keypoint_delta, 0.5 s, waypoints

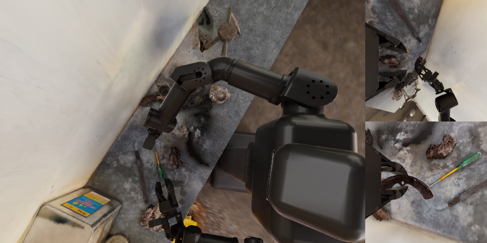R -137 1007 115, 0 100 -1, -95 0 31, 35. L -110 933 -166, -30 26 92, 72 -57 40, 56. Camera 1087, 0 99 16, 100 0 0

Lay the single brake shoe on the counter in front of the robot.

R477526518465500515529500490 L500500500503498502496504498
